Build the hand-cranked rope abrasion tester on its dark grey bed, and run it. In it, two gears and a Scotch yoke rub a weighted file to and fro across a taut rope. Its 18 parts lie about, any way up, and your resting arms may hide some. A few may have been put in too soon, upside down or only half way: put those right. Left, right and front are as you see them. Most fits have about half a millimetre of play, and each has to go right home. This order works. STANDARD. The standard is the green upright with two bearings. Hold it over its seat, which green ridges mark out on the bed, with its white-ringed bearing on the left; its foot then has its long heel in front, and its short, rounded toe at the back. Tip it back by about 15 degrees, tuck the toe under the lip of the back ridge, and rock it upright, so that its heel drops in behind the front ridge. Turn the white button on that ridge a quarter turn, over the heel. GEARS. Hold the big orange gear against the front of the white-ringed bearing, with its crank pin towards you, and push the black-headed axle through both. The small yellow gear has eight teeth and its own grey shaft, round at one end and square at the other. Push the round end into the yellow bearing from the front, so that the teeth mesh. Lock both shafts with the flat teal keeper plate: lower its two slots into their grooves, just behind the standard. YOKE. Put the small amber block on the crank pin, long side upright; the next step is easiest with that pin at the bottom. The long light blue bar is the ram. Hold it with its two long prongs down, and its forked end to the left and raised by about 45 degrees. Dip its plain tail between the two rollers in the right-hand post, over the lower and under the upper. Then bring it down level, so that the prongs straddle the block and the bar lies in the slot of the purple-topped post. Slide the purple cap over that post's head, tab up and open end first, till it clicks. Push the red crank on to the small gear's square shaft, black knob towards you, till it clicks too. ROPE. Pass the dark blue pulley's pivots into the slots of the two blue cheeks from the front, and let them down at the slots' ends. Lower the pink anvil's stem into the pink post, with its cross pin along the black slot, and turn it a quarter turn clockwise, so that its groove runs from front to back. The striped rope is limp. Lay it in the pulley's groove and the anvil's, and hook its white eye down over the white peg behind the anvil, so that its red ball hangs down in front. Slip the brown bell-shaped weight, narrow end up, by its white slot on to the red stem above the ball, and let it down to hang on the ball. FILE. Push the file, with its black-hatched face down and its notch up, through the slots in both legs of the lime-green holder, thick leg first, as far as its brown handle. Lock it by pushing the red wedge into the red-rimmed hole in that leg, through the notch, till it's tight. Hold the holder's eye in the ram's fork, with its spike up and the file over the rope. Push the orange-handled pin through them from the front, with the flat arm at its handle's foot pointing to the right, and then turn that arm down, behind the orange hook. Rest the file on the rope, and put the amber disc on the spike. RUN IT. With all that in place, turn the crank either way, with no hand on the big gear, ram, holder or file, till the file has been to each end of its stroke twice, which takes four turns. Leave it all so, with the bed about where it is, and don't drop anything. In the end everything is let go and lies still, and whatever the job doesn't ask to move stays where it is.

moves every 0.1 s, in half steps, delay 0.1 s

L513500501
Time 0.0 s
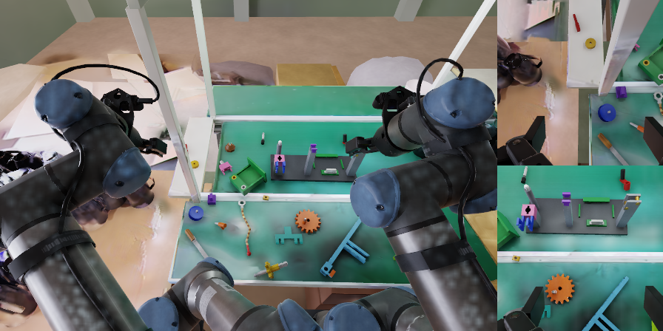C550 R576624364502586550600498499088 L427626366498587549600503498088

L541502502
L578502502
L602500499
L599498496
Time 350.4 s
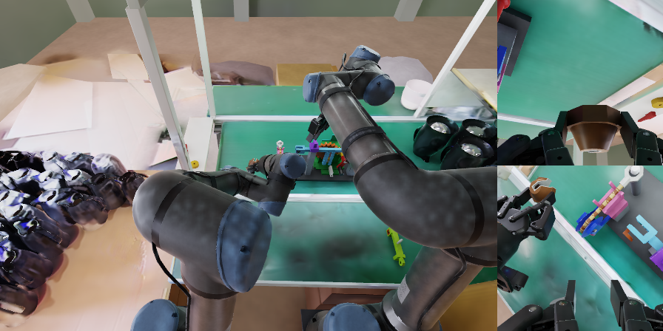C550 R554659414464593489567534566034 L508695404467572562411499453051

L508498478
hold
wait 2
L525526503
L581586506
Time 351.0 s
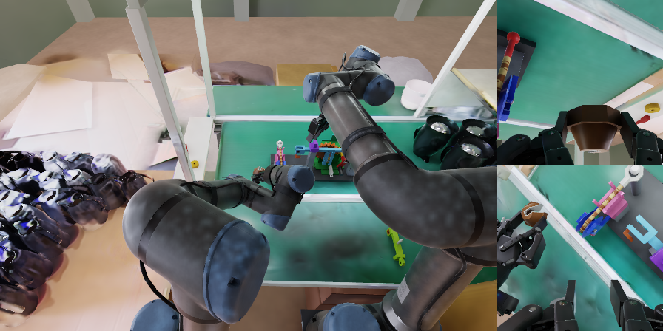C550 R554659414464593489567534566034 L511697403467572561412499453051

L631646499
L623644493
L565582490
L518524496
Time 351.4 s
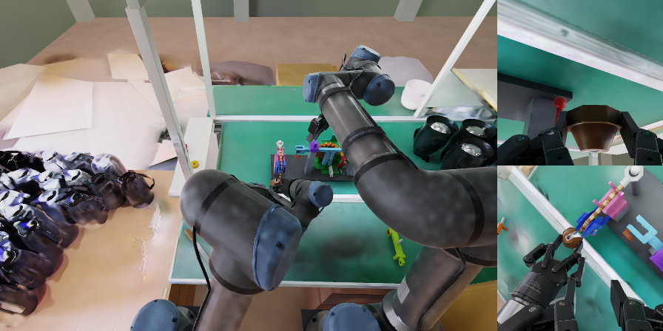C550 R554659414464593489567534566034 L528717403467572561412499453051

hold
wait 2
L501504506502500502490
L505508513
L506508519504500501490
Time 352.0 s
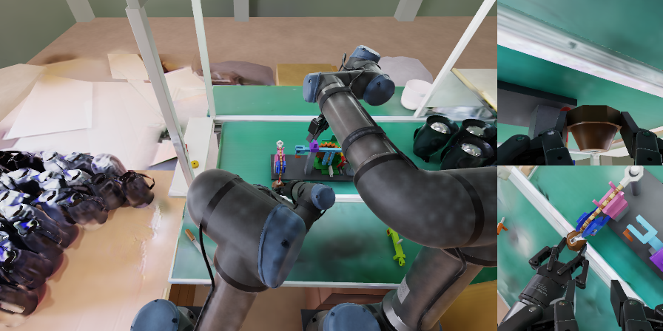C550 R554659414464593489567534566034 L528718404466571562412499453051

L508504521
L506502521
L507502523
L506504521
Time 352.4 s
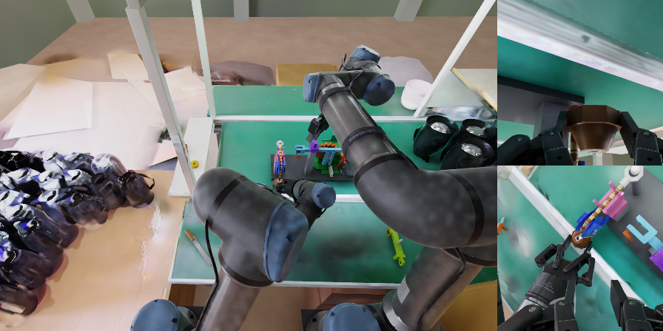C550 R554659414464593489567534566034 L530718407466570563412500453051

L506502521
L506502521
L505502523
L505504522
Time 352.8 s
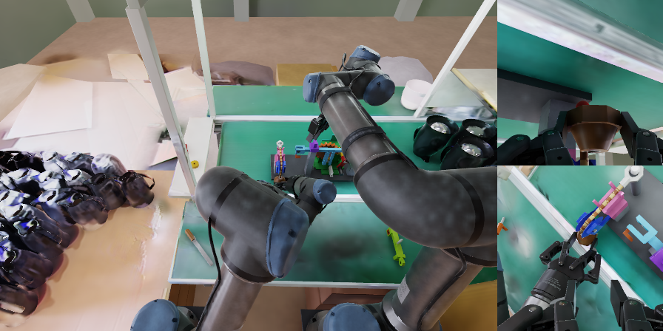C550 R554659414464593489567534566034 L531718411466570563412500453051

L504506520
L504512509
L500516502
L499516496
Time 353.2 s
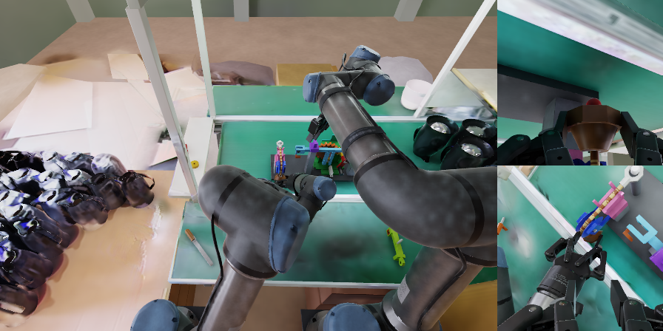C550 R554659414464593489567534566034 L531719413466570563412500453051

L499516496
L500516498
L500516500
L500514500
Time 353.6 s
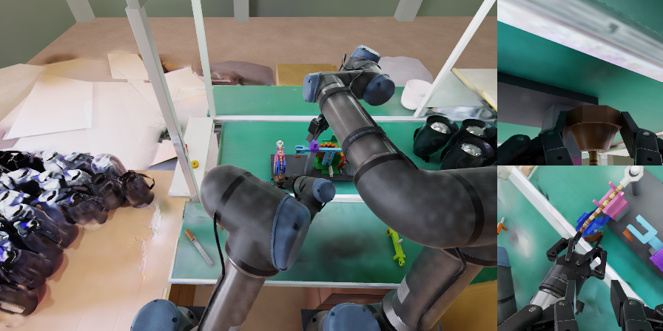C550 R554659414464593489567534566034 L531721413466570563412500453051

L500512500
L500512500
L500512500
L500512500
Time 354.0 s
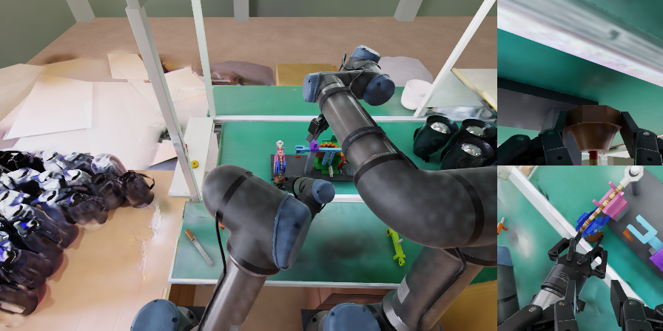C550 R554659414464593489567534566034 L531723413466570563412500453051

L500510500
L500510500
L500508500
L500508500
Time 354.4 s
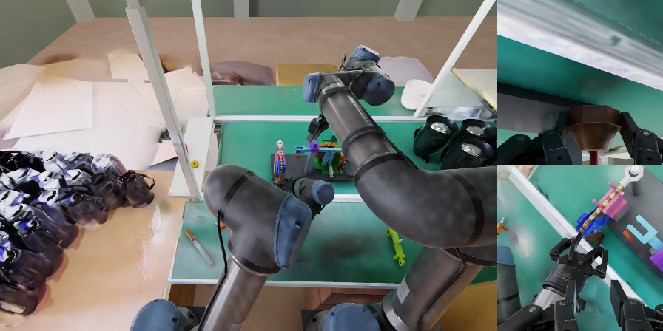C550 R554659414464593489567534566034 L531724413466570563412500453051

L500508500
L500508500
L500508500
L500508498
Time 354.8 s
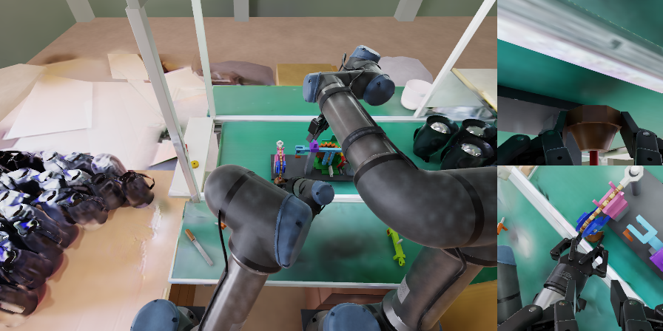C550 R554659414464593489567534566034 L531725413466570563412500453051

L500510498
L500510498
L500510500
L500508500
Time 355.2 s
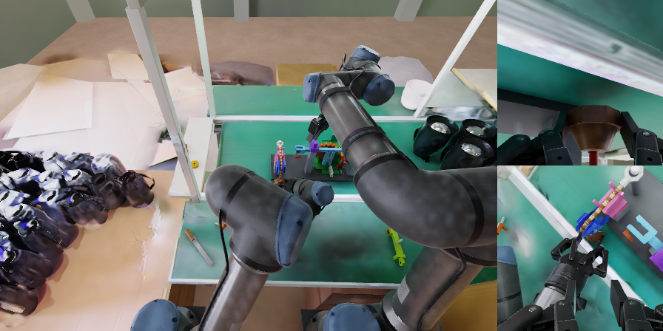C550 R554659414464593489567534566034 L531726413466570563412500453051

L500506500
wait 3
L500504500
hold
hold
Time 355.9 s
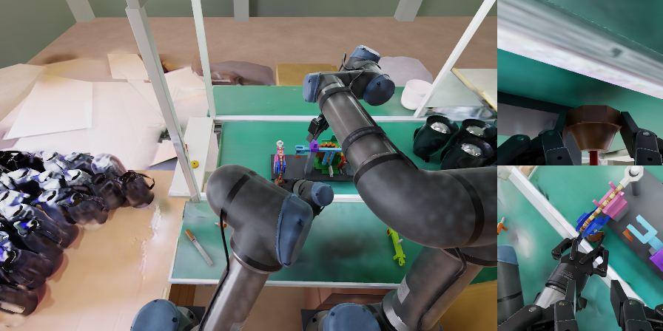C550 R554659414464593489567534566034 L531726413467570563412500453051

hold
hold
L500502498498500500521
L500502498498500500521
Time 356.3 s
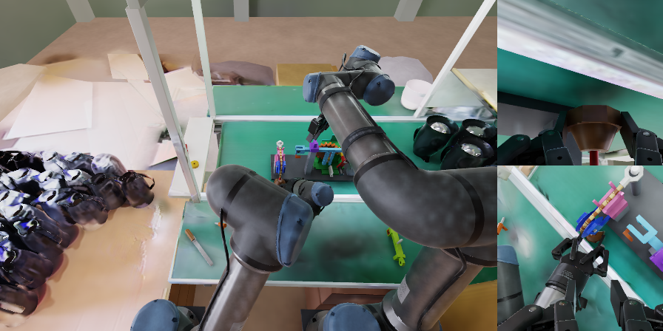C550 R554659414464593489567534566034 L531726413466570563412500453054

L500502498498500500521
L500500500500498500515
hold
hold
